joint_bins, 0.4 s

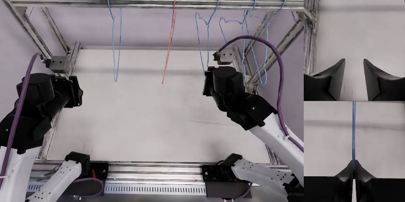R joints 38 58 65 -34 32 15, 290 -188 305, 91 4 -40, 5 -100 0, 4. L joints -11 43 69 -54 -7 -4, 220 288 325, 88 -3 -48, -4 -100 -1, 35. Camera -115 14 853, 49 1 -87, 2 -100 0

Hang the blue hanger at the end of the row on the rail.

127 128 129 127 126 128 0 128 128 128 128 128 128 105
